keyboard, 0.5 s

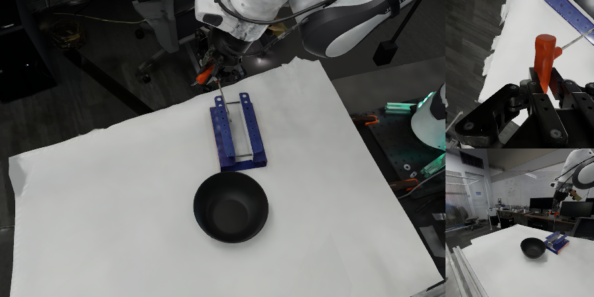R -34 582 534, -39 91 11, 64 36 -68, 19. Camera 840, 0 86 52, 100 0 0

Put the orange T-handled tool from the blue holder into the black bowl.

> a2 f23 s54 k7 e4 l8 x19
